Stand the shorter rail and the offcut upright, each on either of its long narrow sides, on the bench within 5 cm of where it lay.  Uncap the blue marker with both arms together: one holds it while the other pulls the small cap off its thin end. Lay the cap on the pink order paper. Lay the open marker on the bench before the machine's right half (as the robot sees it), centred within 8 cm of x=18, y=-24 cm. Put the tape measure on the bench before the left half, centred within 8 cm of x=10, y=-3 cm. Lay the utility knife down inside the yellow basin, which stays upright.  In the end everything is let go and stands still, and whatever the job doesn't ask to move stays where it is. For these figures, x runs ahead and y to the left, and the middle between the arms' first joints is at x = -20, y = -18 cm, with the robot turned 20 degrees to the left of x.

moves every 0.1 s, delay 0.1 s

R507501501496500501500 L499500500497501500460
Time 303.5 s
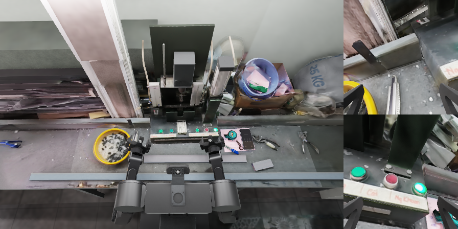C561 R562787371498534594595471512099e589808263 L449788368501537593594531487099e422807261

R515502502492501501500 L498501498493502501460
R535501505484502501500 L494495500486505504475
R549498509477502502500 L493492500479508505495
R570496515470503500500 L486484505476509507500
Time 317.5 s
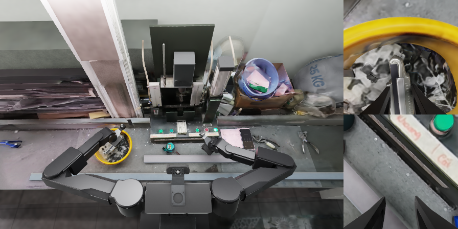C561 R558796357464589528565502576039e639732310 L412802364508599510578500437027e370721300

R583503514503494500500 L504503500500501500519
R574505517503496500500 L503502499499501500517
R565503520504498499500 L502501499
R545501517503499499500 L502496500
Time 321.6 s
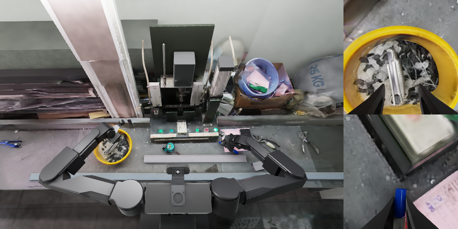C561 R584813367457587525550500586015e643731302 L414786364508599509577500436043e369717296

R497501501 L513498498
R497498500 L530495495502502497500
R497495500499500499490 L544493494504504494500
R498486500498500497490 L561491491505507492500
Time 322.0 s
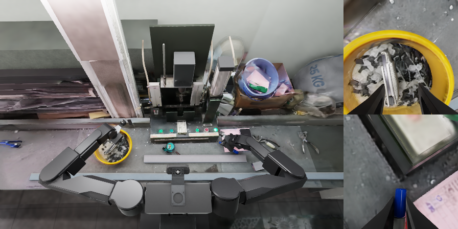C561 R584813367458587525550500586015e643731302 L421784363511599513578499438043e369718298

R497476499498500497490 L573491489505508492500
R493464501501504504490 L581491486506509491500
R490457503502508510490 L581490484506509491500
R493457501505515518490 L578490482505509491500
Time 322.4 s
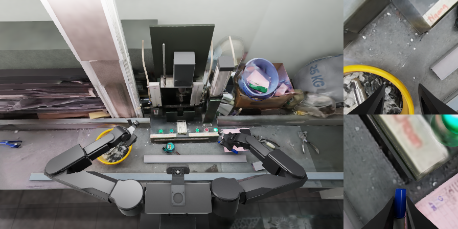C561 R581805366456587522555507583015e644728300 L447779361522595523576498435043e374720309

R490456503508522526490 L578491482505509491500
R487462495507524532490 L578492482505508491500
R481466491508524536490 L578491482506509491500
R480468491507525536490 L577491481506509491500e553531559
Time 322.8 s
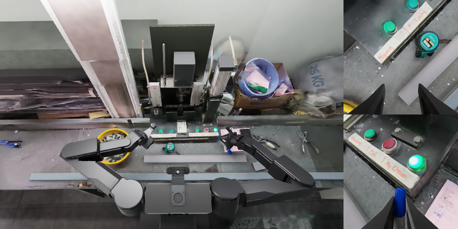C561 R575789370435555553574529561015e646724292 L476775357534589529571495430043e386726329

R481469489506525537490 L576490481505509490500e561533556
R479471487506523537490 L578492480504509489500
R478473486505523537490 L575490484506507491500
R476473488505523537490 L574492481505507492500
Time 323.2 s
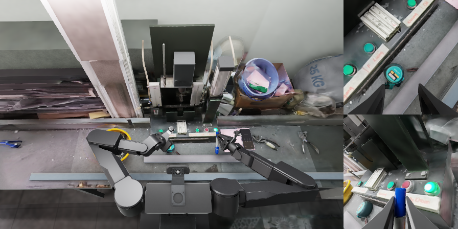C561 R571776369446511583568563536015e646727291 L504770353548581535566493425043e410735349

R470472489506522539490e493545516 L573492482505507492500e583516533
R470476489505517535490e491551516 L563493487505505494500e571513521
R475476491505514530490 L554498492503503495500
R486477497505511520490 L536503495501502497500
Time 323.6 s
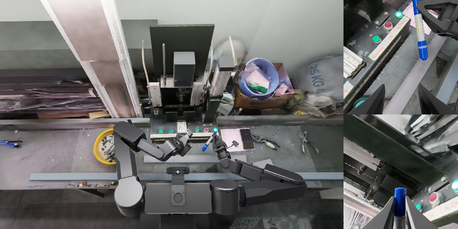C561 R564769367472487595545586524015e644740296 L527765348558572537559493420043e434738360

R488482498504505513490 L524503499501500498500
R495492498501502506490 L512503502
R498495499 L506505502
R500496499 L505504500
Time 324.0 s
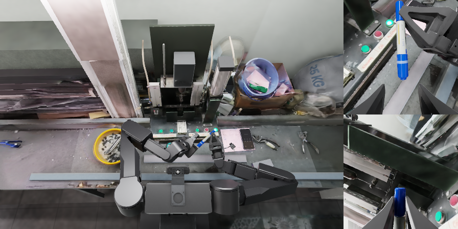C561 R561764366482480596534591525015e641748299 L534764347561570537558493419043e443739362

R500496499 L504504501
R500496499 L505503501
R500496499 L504503501
R500498499 L504503500
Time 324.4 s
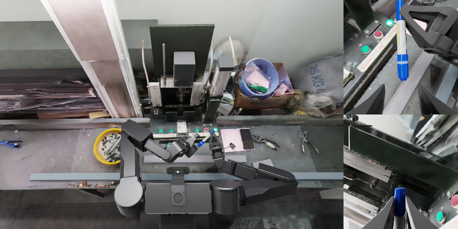C561 R561764366482479596533591525015e641748299 L535765348560570537558493419043e444739362

L502503500
hold
hold
hold
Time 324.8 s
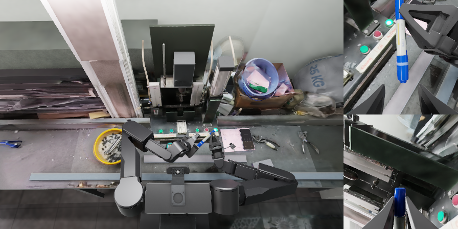C561 R560763366482479596533591525015e641748299 L535765348560571537559493419043e444740362

hold
L503502501
L506505503
L513512506499498500500
L518517509498497500500
L518518509498498500500
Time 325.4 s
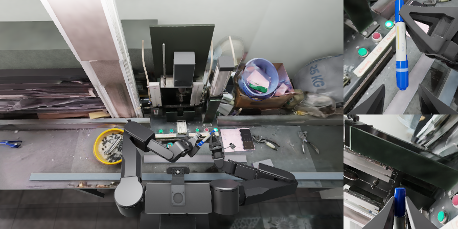C561 R560763366482479596533591525015e641748299 L539768349560570538560492420043e446742362

L513516510
L506511508
L504507504
L502503501
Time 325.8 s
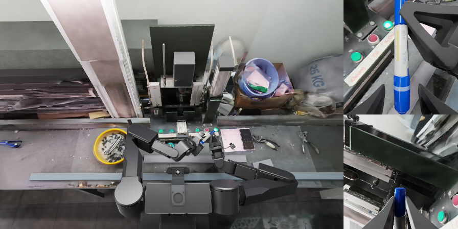C561 R560763366482479596533591525015e641748299 L544773353560570538561491421043e449747361

L501502499
hold
hold
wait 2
L500500500500499500460
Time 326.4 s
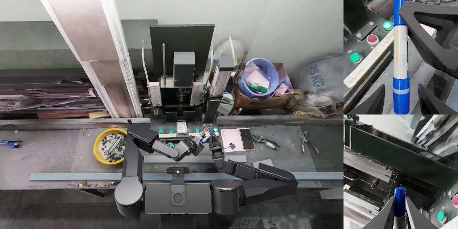C561 R560763366482479596533591525014e641748299 L544774353560570538561491421043e450747361

L500500500500499500460
L500500499500500500470
L500499500500500500482
L499500500500500500482
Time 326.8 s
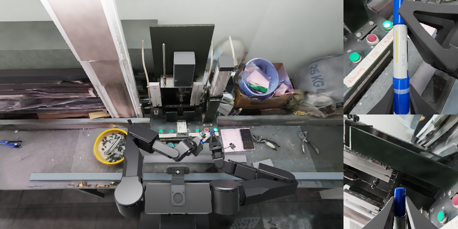C561 R560763366483479596533591525014e641748299 L544774352560571538561491421018e450747361

L500499501500500500482
R502499502
R505497504
R511494509
R518490514
R524488517501502498490
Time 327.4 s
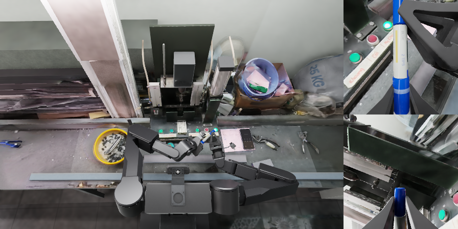C561 R561763367479482596529593523014e642746298 L544774353560570539561491421018e450747361

R528486522503504497490
R529486521504506496490 L498502499
R521490516503504497490 L498502499
R508495507
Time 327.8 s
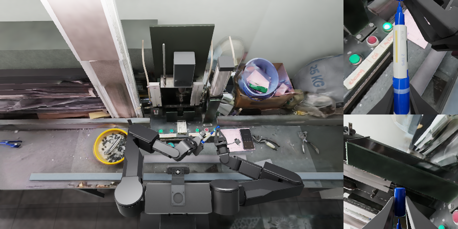C561 R567760372482482597531592523014e644741296 L545773353560570539561491421018e450747361

R506496506502502498490
R506496505502502498490
R505496505
R505496505
R505496505
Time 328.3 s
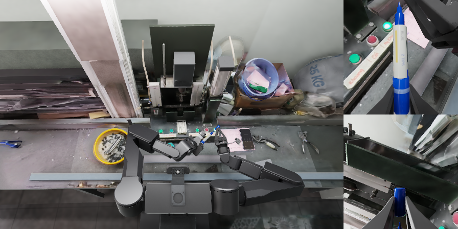C561 R568760372482481597531592523014e644740296 L545774353560570539561491421018e451747361

R504497503
R502498501
R502499501
R501499501
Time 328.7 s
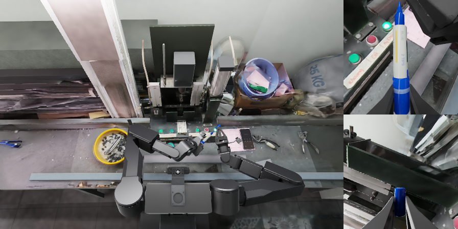C561 R569759373483480597532592524014e644740296 L545773353560570538561491421018e451747361

hold
hold
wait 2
R502502499500497497490
R504505499500495494490
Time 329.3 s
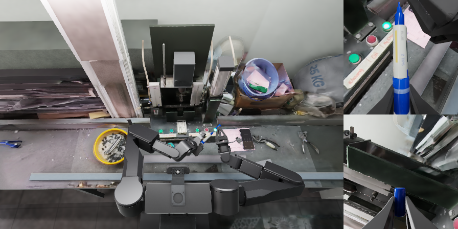C561 R569759373481481596532591525014e644738295 L545773353560570538561491421018e450747361

R512512499500490485490 L499504501500502502490
R514519498499484479490 L498509502499505504490
R526528499498482471490 L495523508498511510490
R529532500498479466490 L491532518499514514490
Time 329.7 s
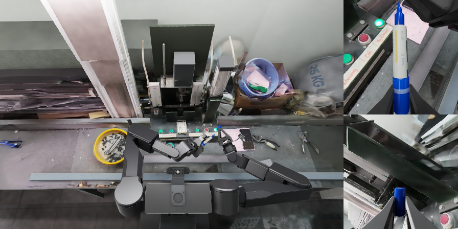C561 R571763371452488587548579537014e646729290 L546777348561575528549493413018e448746361

R533532502499479464490 L487543529499515518490
R534531502500478465490 L486550530498520521490
R534530503500477466490 L488551532499517520490
R534528505501478466490 L489550533500511517490e507499501
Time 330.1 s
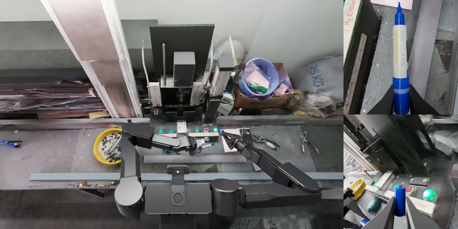C561 R581776368424522561562549560014e647721286 L542795353546589507518499402018e444744361

R534525507502478467490 L492544523500507512490e508510499
R530527507501476468490 L498538517500503506490
R526533511501476469490 L501530506499501503490
R525537512501476469490 L501523506
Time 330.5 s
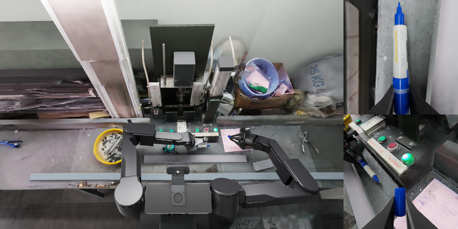C561 R595788367428561532552517584014e647724289 L538809358536593503510500400018e445744361

R524540513500479473490 L501513505
R520541514500481477490e491532530 L501508504
R512539511500486484490e491531525 L502504503
R502536508500491492490 L502503503
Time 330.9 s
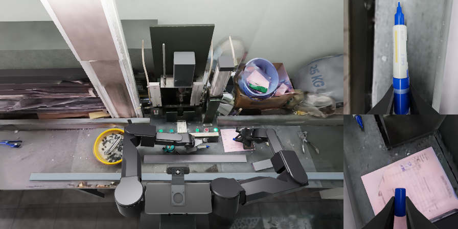C561 R605801371447583517531500595014e645731298 L538812359535594503510500401018e446746361

R499533497497495495490 L502503503
R494524498 L502503503
R492517498 L502503503
R493515497 L502502502
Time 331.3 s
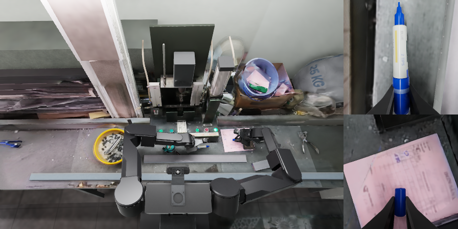C561 R607810372453587514526499597014e643737302 L538812359535594504511500401018e446747361

R492511497 L501501501
R493509497
R493509497
R492509497
R492509497
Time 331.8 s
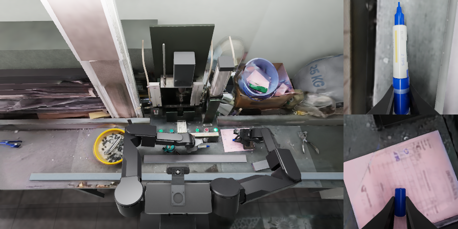C561 R607811372453587514526499597014e643737302 L539813359535594504511500401018e447747361

R494507497
R497503498
R499502499
R499502499
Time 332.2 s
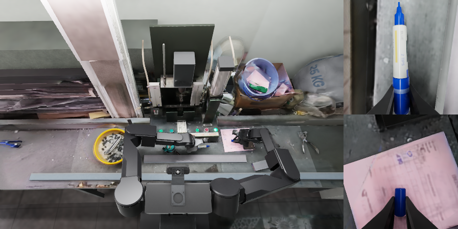C561 R605812372452587513525500597014e642738303 L539813359535594504511500401018e447747361

R499502499
R499502499
R499501499
R499501499
hold
R499501499
hold
R499501500500500500521 L500500500500500500520
R499501500500500500521 L500500500500500500520
R499500500500500500518 L500500500500500500518
R502497501
R502496502
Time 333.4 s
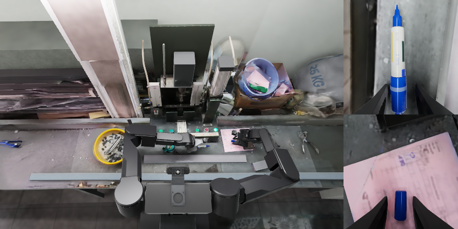C561 R605813371451587512525501597033e642739303 L539813359535594504511500401036e447747361

R502497501
R503497501
R502494501 L500496500
R501491500 L500491500
R503482498500499500500 L503478499501500497500
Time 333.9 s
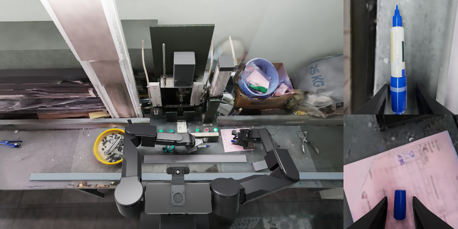C561 R604813371452587512525501597033e642738302 L539813359535594504511500401036e446746361

R509474495501497499500 L506467497502500495500
R522471487502495497540 L515451491505499488537
R530473478501494495540 L521443488508498482537
R542479470501491493529 L528441479510499475523e494514495
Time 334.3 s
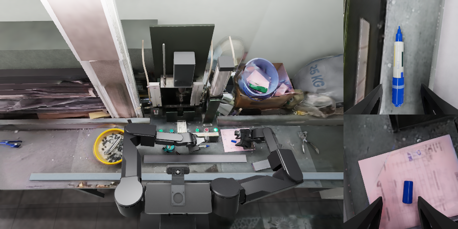C561 R609807366452588507519502598057e644734299 L543802359543590510515504401059e446746361

R547482466502489492510 L532442475511498471505e500525493
R547486462501490493500 L529453470507498473500
R546491454500487492500 L525462470507500478500
R543490455500487493500 L519470478505501484500
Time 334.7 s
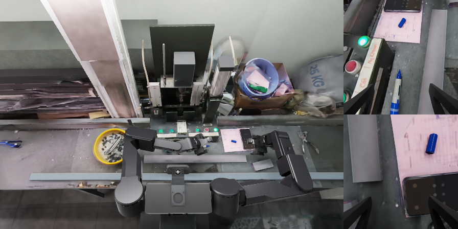C561 R631800352462592503501497600075e647724287 L556780354572562530526516405072e447752359

R543492452498486491500 L511482483502502491500
R538496456497489492500 L503490493501500495500
R532497461497491494500 L500494494
R523499472497494496500 L500495494
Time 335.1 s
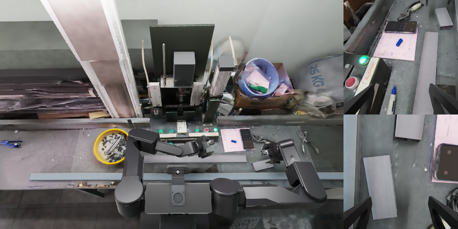C561 R646797339471596498485497599075e647714279 L559776351577556531527515405072e450755358

R515499479497497497500 L500495495
R508500490498498498500 L500495496
R504500492 L500496496
R502500495 L500496497
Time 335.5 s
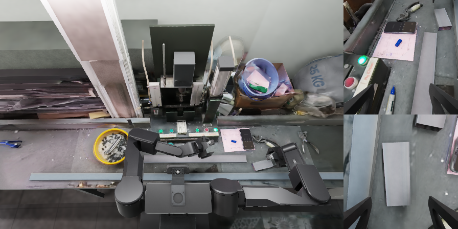C561 R651797334474596495481499598075e647710276 L559776350577556530527515405072e450755358

R502500495 L500497499
R502501495 L500498500
R502500495
R501500496
